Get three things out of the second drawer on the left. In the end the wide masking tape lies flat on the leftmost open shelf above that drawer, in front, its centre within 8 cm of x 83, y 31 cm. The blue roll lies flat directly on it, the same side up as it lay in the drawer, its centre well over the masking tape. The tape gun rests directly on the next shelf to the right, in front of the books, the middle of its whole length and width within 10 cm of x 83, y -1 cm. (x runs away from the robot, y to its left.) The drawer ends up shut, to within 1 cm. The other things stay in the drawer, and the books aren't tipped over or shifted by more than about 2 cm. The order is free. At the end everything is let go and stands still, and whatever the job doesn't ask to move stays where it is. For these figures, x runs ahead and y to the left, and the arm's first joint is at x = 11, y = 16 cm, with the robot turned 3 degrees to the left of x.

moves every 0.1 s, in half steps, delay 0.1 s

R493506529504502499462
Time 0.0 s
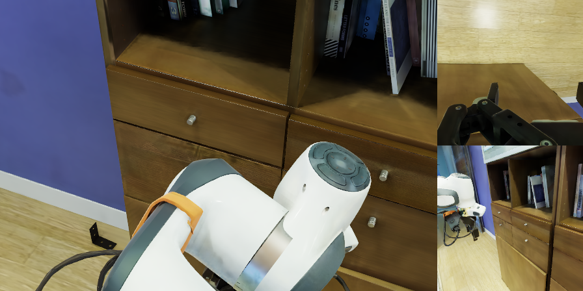C544 R509701375475596513409473530082e472603266

R484510557507504496462
R481512562509504498464
R476518574507506496474
R476520584510508497484
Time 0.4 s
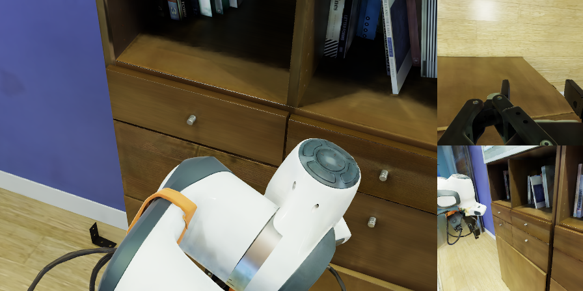C544 R508702381477596517408473530056e474602268

R475520593510508497493
R473522597510508497500
R474522601510510497500
R477518604510510497500
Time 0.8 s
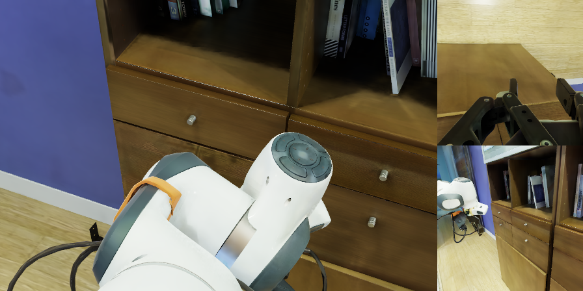C544 R504704393480595524409473530044e477599275

R477518607510510497500
R478518609510508497500
R477518607510508497500
R477520607510508497500
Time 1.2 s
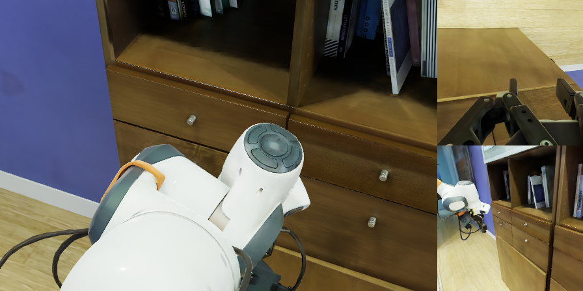C544 R501707405483594530409473532044e480596284

R476520610510510497500
R476520610512510498500
R475520611513510497500
R475522611513510497500
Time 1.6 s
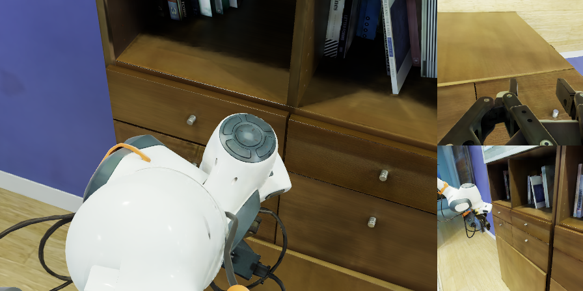C544 R497709419486592536409473533044e482595296

R476522610512510495500
R475522611512510498500
R476522613512508498500
R477520607512508498500
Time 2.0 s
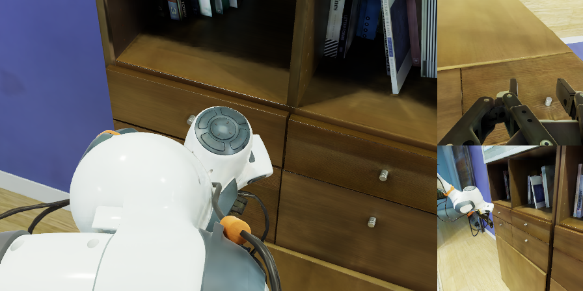C544 R493712434490590543410473535044e482595310

R484518585509508498500
R486516574509508498500
R488512567507506499500
R488508561507506499500
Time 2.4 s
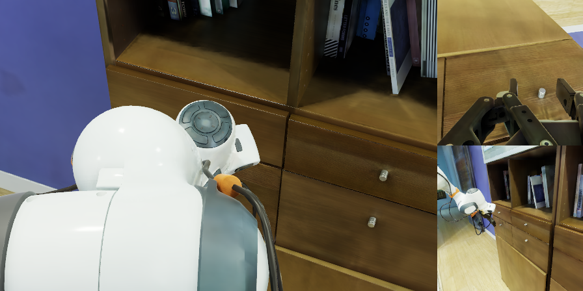C544 R490715445493588547410473536044e482597321

R489506556507506499500
R489504550507506499500
R491504543506504501500
R492504538506504501500
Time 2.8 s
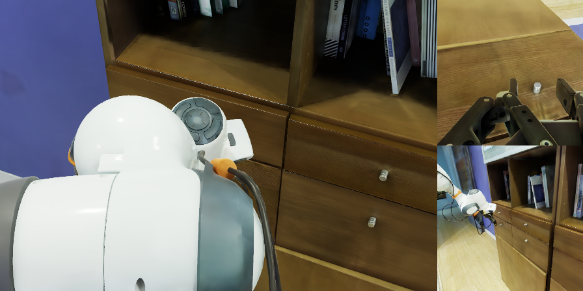C544 R489715451494587550411473537044e481599326

R494504536506504501500
R494502536506504501500
R492502535
R494502528
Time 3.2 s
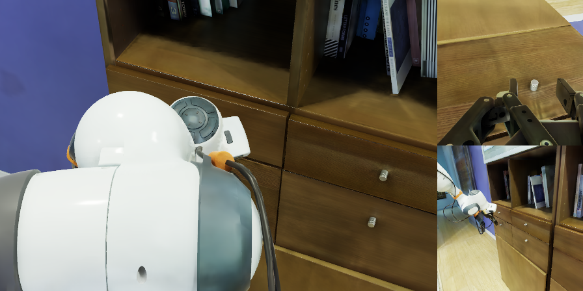C544 R488716454495586551411473537044e481599329

R495500522
R497500518
R497498515
R497498515
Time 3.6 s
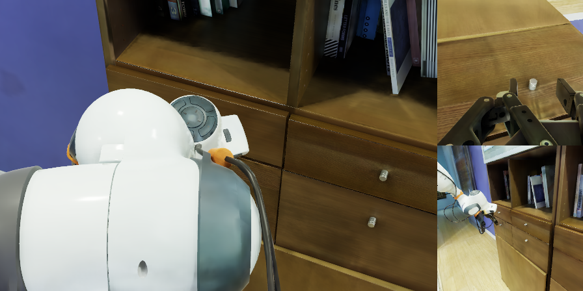C544 R488716455495586551411473537044e481600330

R497498515
R497500513
R498500510
R498502504
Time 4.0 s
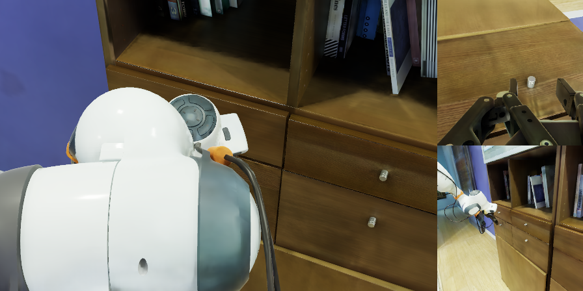C544 R488716457495585552411472537044e481600331

hold
hold
hold
hold
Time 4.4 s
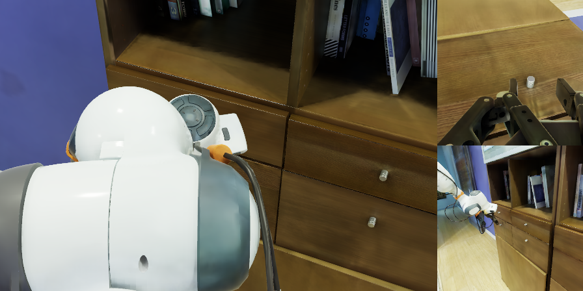C544 R487717457495585552412472538044e481601332

R500514513
R500530528
R500546541
R503556551
R508556551
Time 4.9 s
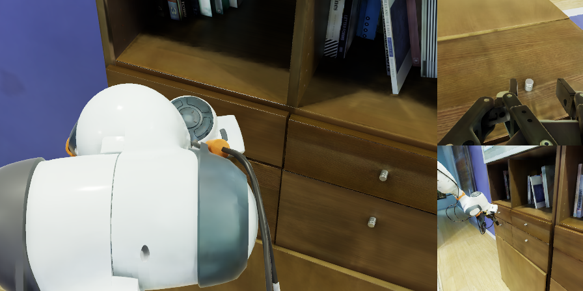C544 R486719459495585553412471538044e481602335

R512550550
R512536540
R510524531
R508512522
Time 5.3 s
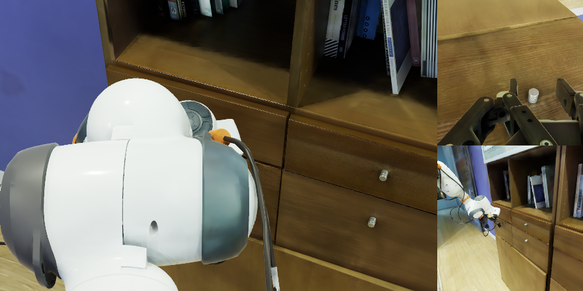C544 R486727466495585552412471539044e481607344

R507506515
R506502508
R507500505
R507500502500496497460
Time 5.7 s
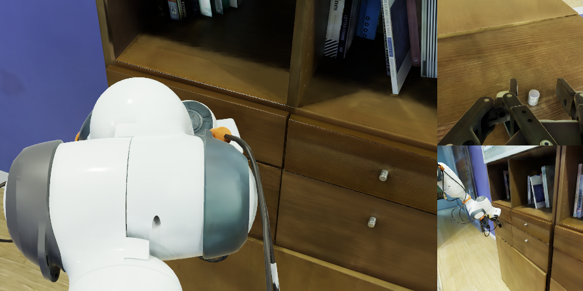C544 R486728468495585552412471539044e482608347

R507500502500496497460
R507500502500496497460
R508500501500498497467
R506500501500498497477
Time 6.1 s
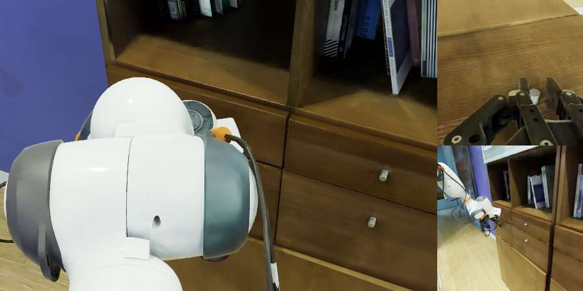C544 R487729468495585552412472538017e482609347

R500498503502498499486
R500498503502498499487
R500498503502498499487
R494498489499498498487
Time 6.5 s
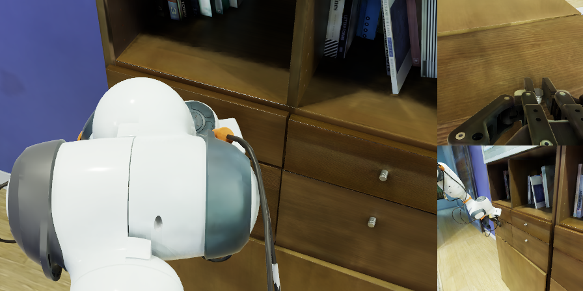C544 R487729468495585552412472538012e482609347

R488498476
R479498452494498499490
R467498429493496501490
R457498401488496502490
R445498377485496504490
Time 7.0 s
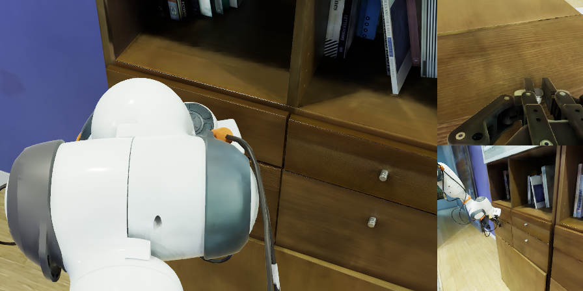C544 R487729467496585552411472538012e482608346

R444498372485496504490
R441498362484496506490
R440498360482498507490
R442498366482498507490
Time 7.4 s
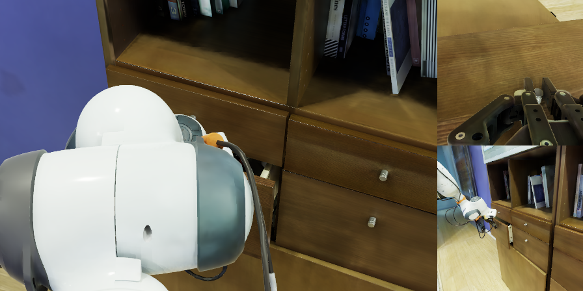C544 R482729455495587549411474536012e480604339

R442498366482498507490
R442498366479498506490
R443498368479498506490
R441498365481498508490
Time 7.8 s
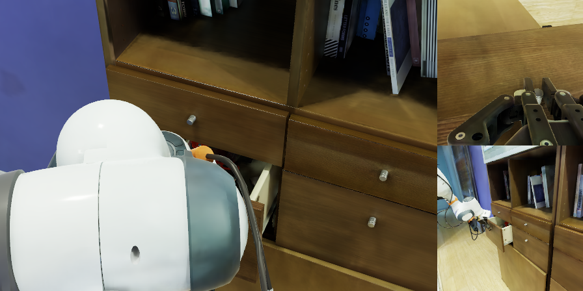C544 R477729443494589546410475537012e479600331

R441498362481498508490
R442498364481498508490
R441498365478498508490
R444498372481498508490
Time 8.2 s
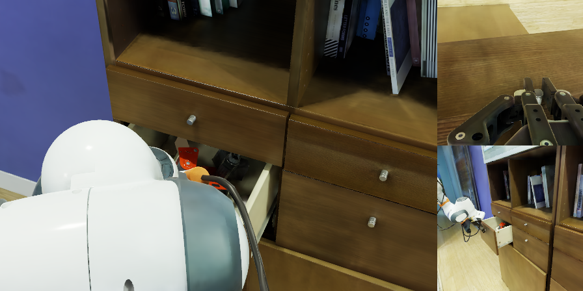C544 R471729429492591540410476536012e478597320

R449498381482500507490
R456498396484500506490
R462498410485500504490
R467498421485500504490
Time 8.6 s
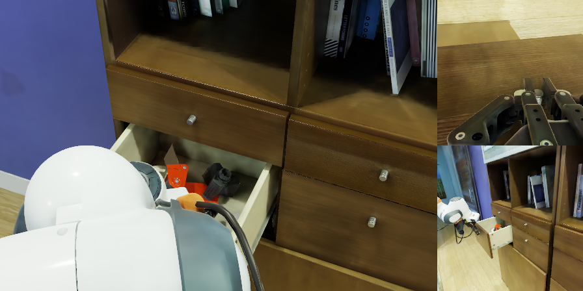C544 R466729418490593536410476536012e478595312

R470498432488500505490
R472498438488502505490
R476498442490502503490
R476498442490502503490
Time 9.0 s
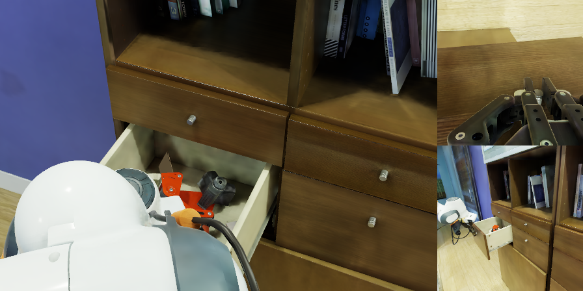C544 R464729412490594534410477536012e478595307

R476498445490502503490
R476498445490502503490
R479498450490502503490
R482498456490502503490
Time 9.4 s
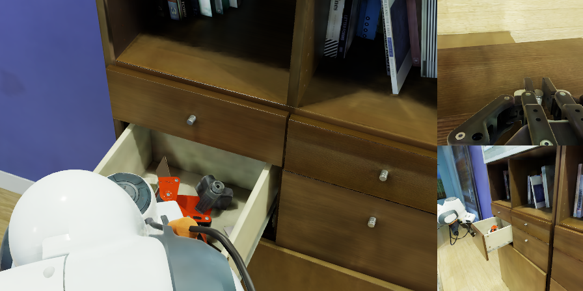C544 R463729409489594533410477536012e478595304

R483498460493502504490
R484498464493502504490
R485498466493502504490
R485498466493502504490
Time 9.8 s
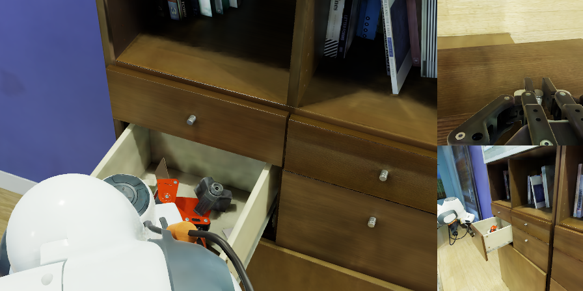C544 R462729408489594532410477536012e478595303

R487498469494502502490
R489498478
R494498487
hold
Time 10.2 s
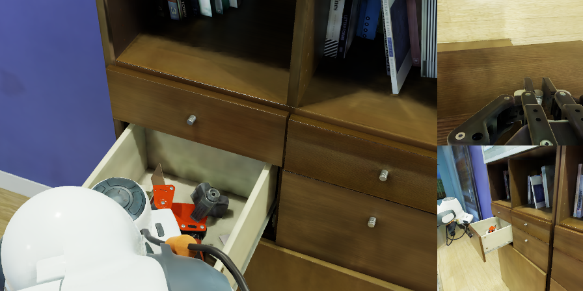C544 R460729404488595529410477537012e479595300

R502498506
R503498510
R505498512
R505498512
R505498512
R505498512
R505498512
R503498510
R503498510
R503498510
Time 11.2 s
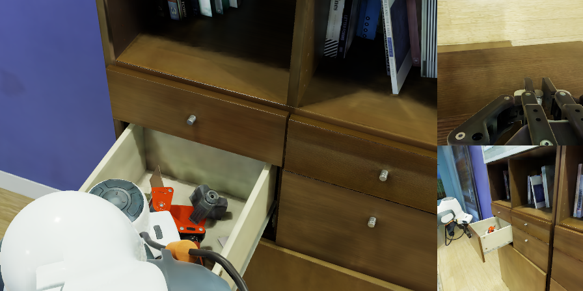C544 R460729403488595529410478537012e479595299

R504498507
R502498506
R501498504
hold
